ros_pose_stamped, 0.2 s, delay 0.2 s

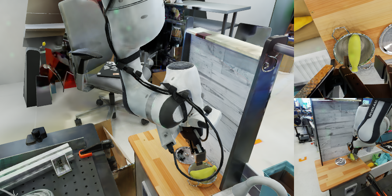R 613 45 105, 23 -6 -97, 23 97 0, 44. Camera 263 -387 639, 32 80 -50, 93 -37 0
pose: {position: {x: 0.6129, y: 0.0446, z: 0.1046}, orientation: {x: 0.116, y: 0.986, z: -0.014, w: 0.119}}
gripper: {position: 0.0443}

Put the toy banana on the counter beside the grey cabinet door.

pose: {position: {x: 0.6326, y: 0.0364, z: 0.0517}, orientation: {x: 0.107, y: 0.985, z: -0.013, w: 0.133}}
gripper: {position: 0.0438}
